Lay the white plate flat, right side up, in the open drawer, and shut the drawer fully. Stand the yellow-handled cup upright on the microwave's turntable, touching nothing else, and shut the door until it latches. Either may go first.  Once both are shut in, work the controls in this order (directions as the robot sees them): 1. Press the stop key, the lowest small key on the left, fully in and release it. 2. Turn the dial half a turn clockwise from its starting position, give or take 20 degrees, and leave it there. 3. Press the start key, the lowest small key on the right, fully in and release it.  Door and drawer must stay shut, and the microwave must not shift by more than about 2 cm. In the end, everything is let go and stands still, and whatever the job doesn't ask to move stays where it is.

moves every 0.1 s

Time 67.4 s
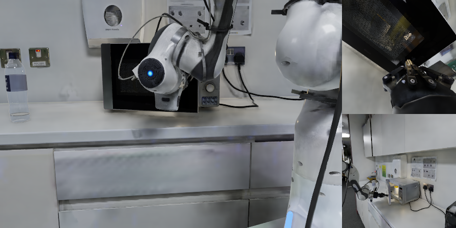C511 R512529521526517595575435491000e543428398

R515506520497493486500
R512506526497493485500
R509506532497492484500
R506505528498493486500
R506506532498494486500
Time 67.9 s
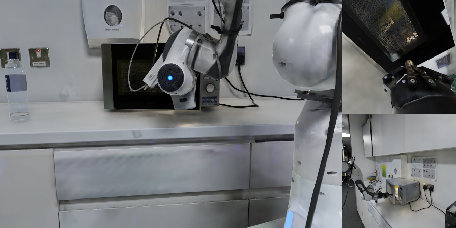C511 R518528534519512597558419499000e542431404

R503506532498494486500
R501506531498494486500
R500507521498496491500
R499507517498496493500
R497507514498496494500
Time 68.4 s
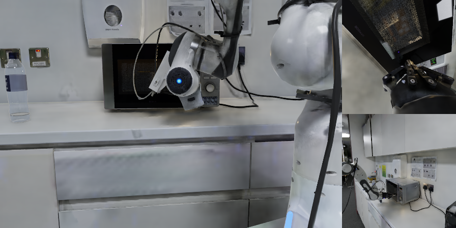C511 R519528545515509598545410502000e539434410

R498506513498497494500
R499506512498497495500
R499506510498498496500
R499505510498498497500
R499505511499498497500
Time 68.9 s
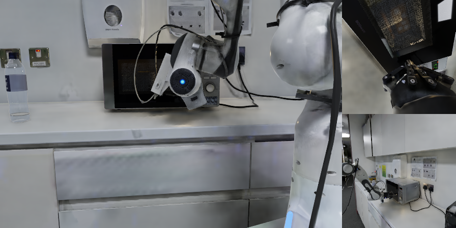C511 R519528549512508599537407503000e539436412

R499505512499498497500
R500505514499498497500
R500505512
R500505509
R500505506
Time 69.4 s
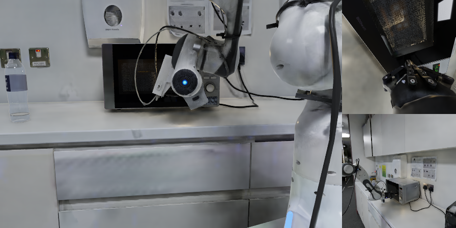C511 R519528551510508599533406504000e538437413

R500505505
R500505505
R500505505
R500505505
R500505505
R500505505
R500505505
R500505505
R500505505
R500505505
R500505505
R507505492
R514504479499500499500
R518503470
R530500469499498493500
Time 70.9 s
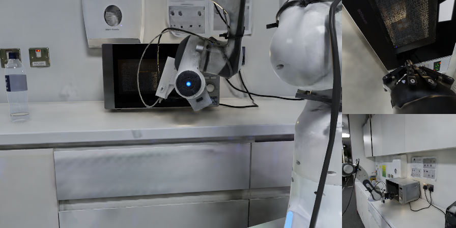C511 R521530550510508599531405505000e538437413

R535494471499496489500
R530491475499497490500
R528490481500497491500
R522491485500497491500
R519493488500497492500
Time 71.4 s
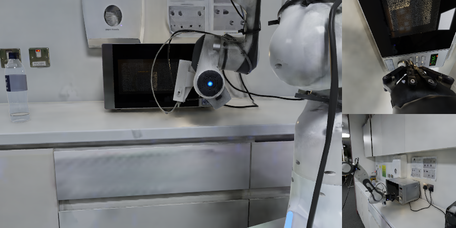C511 R533528548507507600515401506000e543434411

R515495488499498494500
R508496491499499497500
R502498493
R498498495
R497498498
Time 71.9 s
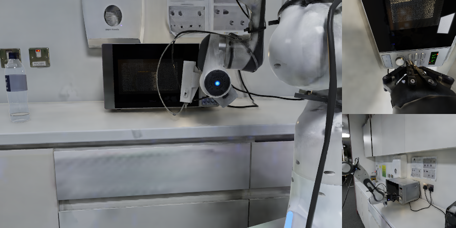C511 R536527550506506600509401505000e544434411

R497499500
R498501502
R498503501
R498505500
R498506497
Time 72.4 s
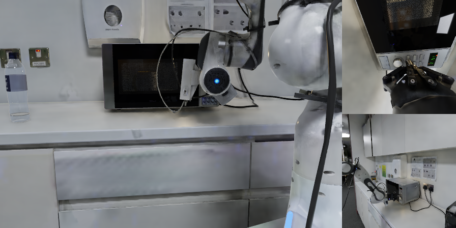C511 R536526552506505600509401505000e544434412

R497506496
R498506495
R498506495
R498505495
R498503496
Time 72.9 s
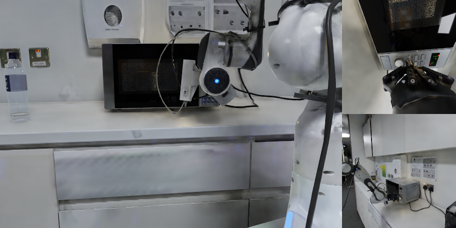C511 R536527552506507600509401506000e544434412

R498502496
R499501496
R500500497
R501499497
R501499497
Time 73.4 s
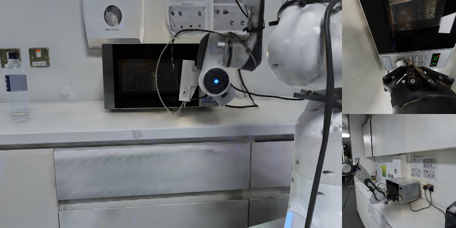C511 R535528551506508600510401507000e544434412

R501499497
R500498498
R500497498
R500497498
R500497498
R500498499
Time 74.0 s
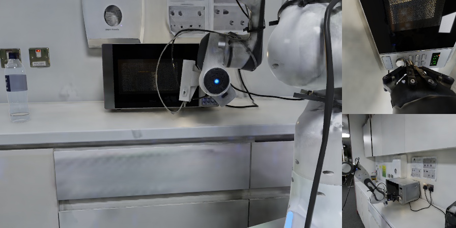C511 R535528551506508600511401507000e544434412

R500498499
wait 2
R499498503
R497496506
R497496509
R497497512
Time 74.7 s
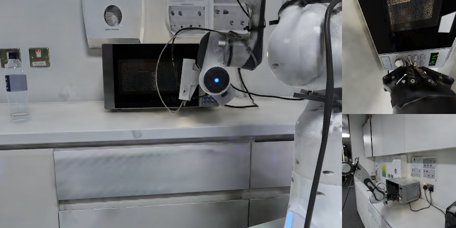C511 R535526551506507600511401507000e544434412

R497498511
R498500510
R498502509
R499503508
R499503508
R499503508
R499504508
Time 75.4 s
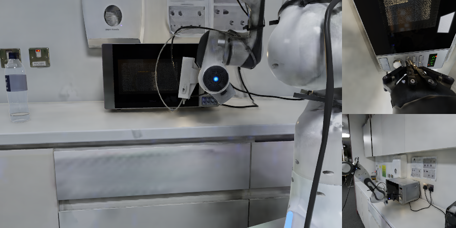C511 R535525552505507600511401506000e544434412

R500505507
R501505505
R501504504
R501503504
R501503504
R501503504
R501503504
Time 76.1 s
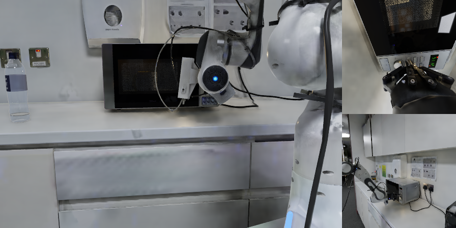C511 R534526553505507600511401507001e544434412

R501502504
R501502504
R501502504
R501502504
R501502504
R501502504
R502502489
R504502474
R505506468500498497500
R505507464501495494500
R505511470502495495540
R505513476503496497540
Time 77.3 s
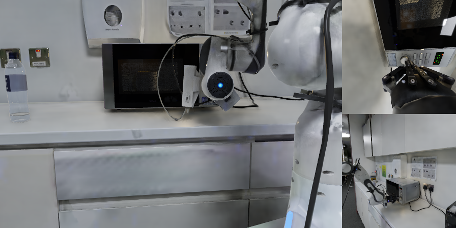C511 R537532548504510599506401509008e544434413

R504509482503497499540
R501506491503497500540
R499502498503497501538
R497498503503498502529
R497495507503498502519
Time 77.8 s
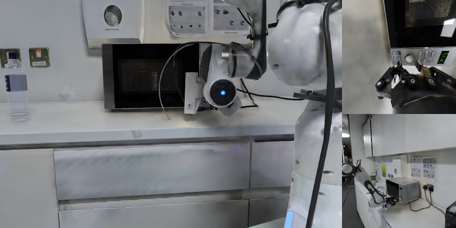C511 R538536547504509599503400509055e543436414

R497494508503498502510
R498494504502498502500
R498495503502498503500
R498495503501498503500
R498495505501498503500
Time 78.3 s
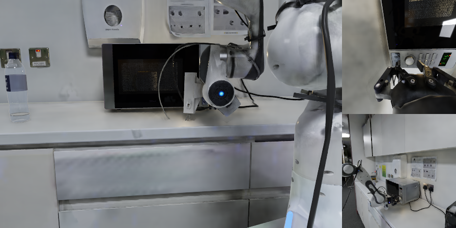C511 R537536550504508600503400508061e541437416

R498496505501498502500e494501499
R498496502501498502500e495500498
R497496499501498502500
R495496496501497503500
R495496495500497503500
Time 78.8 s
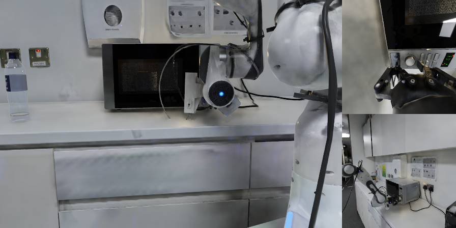C511 R538536553504508600503400507061e540439417

R495495494500497503500
R495495494501497502500
R495495494
R497496494
R499497494
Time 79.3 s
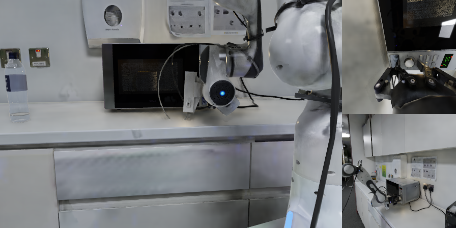C511 R536536553502507600504400507061e540439417

R501498494
R502497495
R501496496
R501495497
R500496498
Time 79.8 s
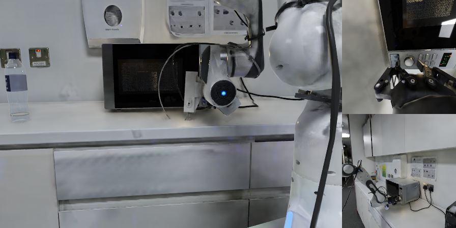C511 R537535552502507600505400507061e540438416

R500498499
hold
hold
hold
R499501502500500500482
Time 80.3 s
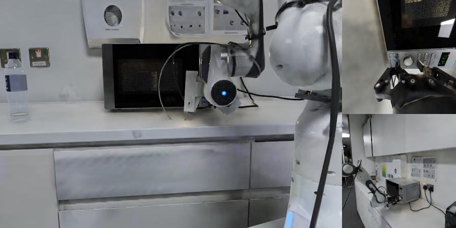C511 R537535551502507600505400507059e540438416

R500501503500500500482
R500501503500500500460
R500501503499500500460
R500501503499500500461
R500501503500500500471
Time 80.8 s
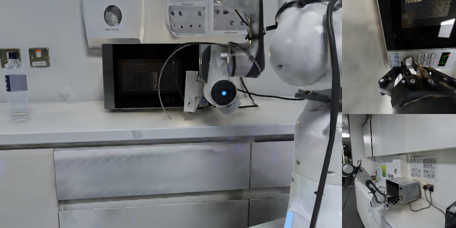C511 R537535551502507600505400507029e540438416

R500501503500501500472
R500501503500500500472
R500501503
R500501503
R500501503
R500501503
R500501503500502523490
R500501503501504545490
R500501503501505563490
R500501503502505571490
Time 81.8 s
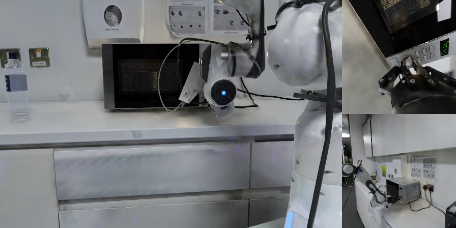C511 R537535551502507600547412506029e542437416

R500500503502506575490
R500500503502506576490
R500500503502506577490
R500500503503506578490
R501500503503506578490
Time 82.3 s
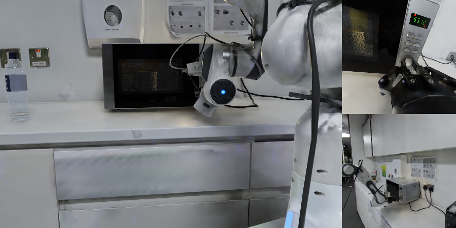C511 R537535551501508600598479500029e546437417

R501500503503506578490
R501500503503506578490
R501500503502506578490
R502500503502506578490
R502500503502506578490
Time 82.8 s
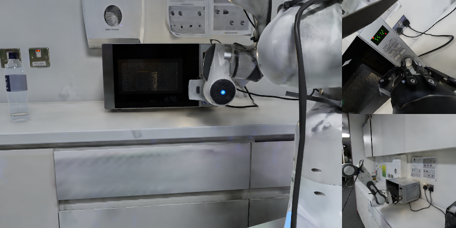C511 R537535551501507600563578494029e550436418

R502500503502506578490
R502500503502506578490
R502501503502504555490
R502501503502503532490
R502501503501501515490
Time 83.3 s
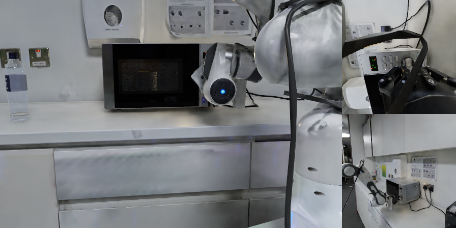C511 R536535551501507600495600493029e553436419

R502501503501501508490
R502501502501501504490
R502501502501501503490
R502501502
R502501502
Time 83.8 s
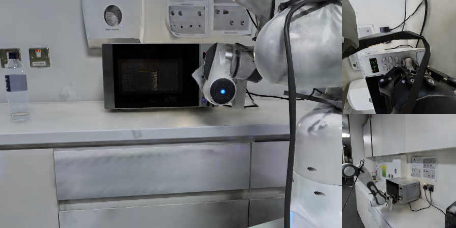C511 R536535551501507600490599493029e553436419

R502501502
R502501502
R502501502
R502501502
R502501502
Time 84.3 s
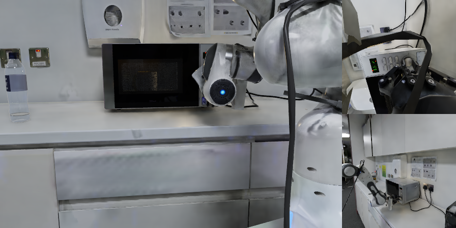C511 R536535551501507600490599493029e553436419

R502501502500500500517
R502501502500500500517
R502501502500500500517
R501503501499500500510
R498504500
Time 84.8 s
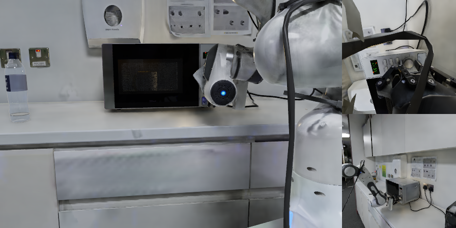C511 R538535552502506600489599495046e553437419

R497503499
R497502499
R497501499
R498501499
R498501499
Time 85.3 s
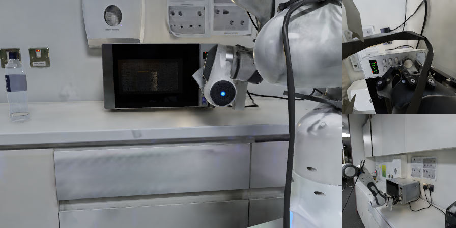C511 R537536552502506600489599494046e553437420

hold
R500500488
R501499478
R506493474500502500500
R510485473501504500500
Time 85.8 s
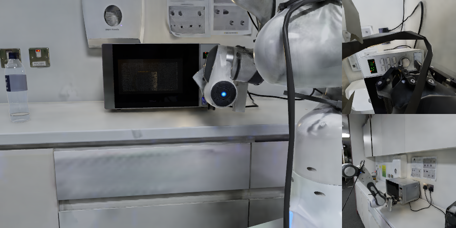C511 R537537550502508600490599492046e553436419

R518473476501504500460
R524465478502504500460
R522467485501503499460
R518473491500503499468
R512483497500502499478
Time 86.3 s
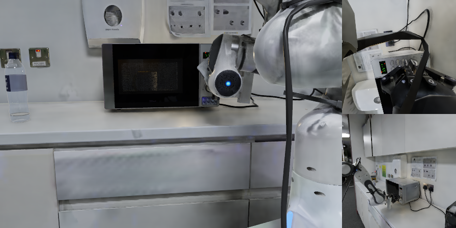C511 R541529548503507600489599494008e555432413

R508490500500502499487
R506495503
R506497503
R506497506
R506499507
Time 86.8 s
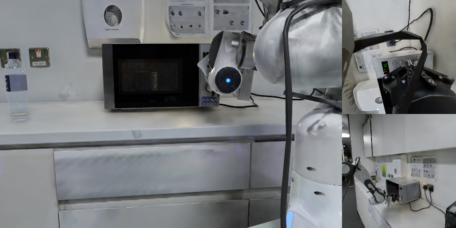C511 R541527549503507600488599494001e555432412

R506500509
R507501509
R507502507
R507502505
R507502503
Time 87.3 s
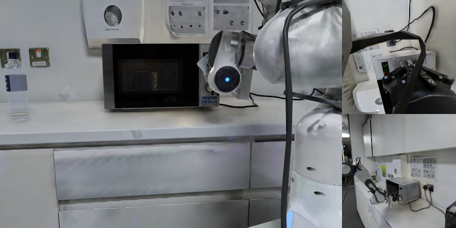C511 R541526551503506600488599494001e555432413

R507502502
R506502501
R504501501
R502501500
hold
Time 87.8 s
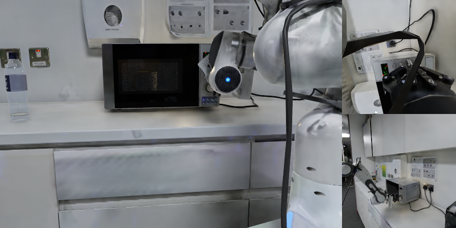C511 R543527551505507600490599494001e555433413

hold
hold
R501500502
R502501505
R503501507
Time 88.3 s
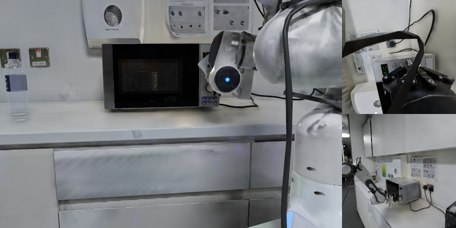C511 R543527552505507600490599494001e555433414

R503501509
R502501510
R500501508
R500501506
R500501504
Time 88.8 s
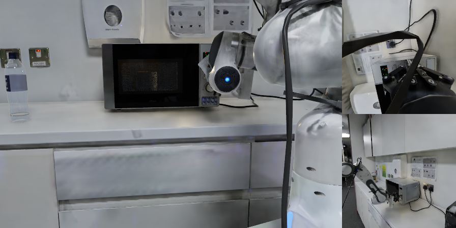C511 R543527553506507600489599494001e555433415

R500501504
R500501504
R500501504
R500501504
R500501504
R500501504
R500501504
R500501504
R500501504
R500501504
R501501490
R503501475
R504501470
R505492458501499500540
R505480453502499500540
R504474453503499501540
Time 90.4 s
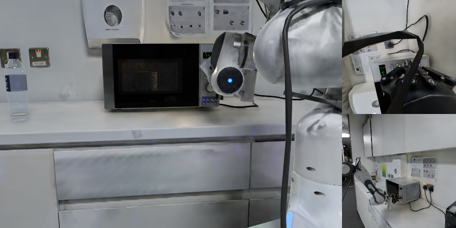C511 R545529547506510599490599491018e556431411

R503455456503499501540
R502441460503499501540
R501450467503499501540
R502464472502499500540
R503482477501500500537
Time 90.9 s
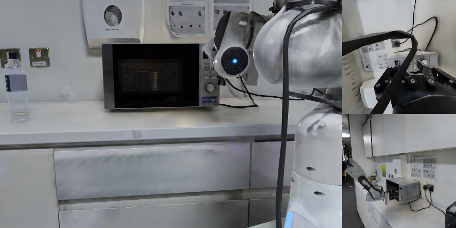C511 R545514540505507600489599493065e558425398

R503494481501500500528
R502499484500500500518
R502499486501500500509
R502496488
R501494491
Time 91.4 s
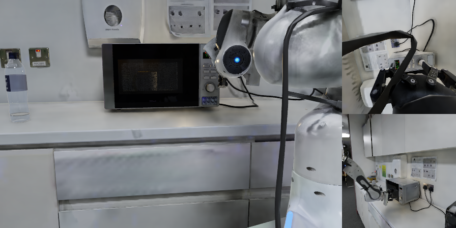C511 R546515537505508600489599492088e559425395

R500494495
R499496498
R498498500
R498500501
R498501502
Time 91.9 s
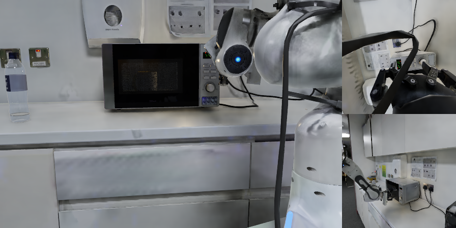C511 R546513535505506600490599494088e559424393

R499502502
R500502502
R500502502
R500502502
R499502502
R499502502
R499502502
R500502502
R500502502
R500501502
R500501502
R500500502
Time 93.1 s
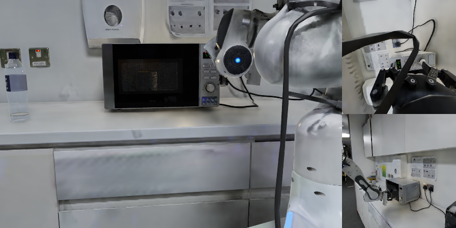C511 R546514535505506600489599494088e559424393

R500499502
R499499502
R499499502
hold
hold
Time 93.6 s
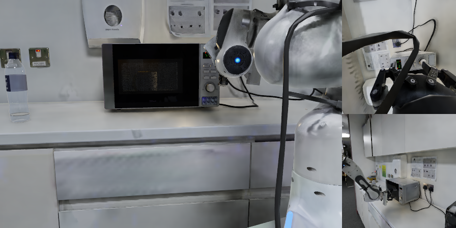C511 R546513536505506600489599494088e559424394

done
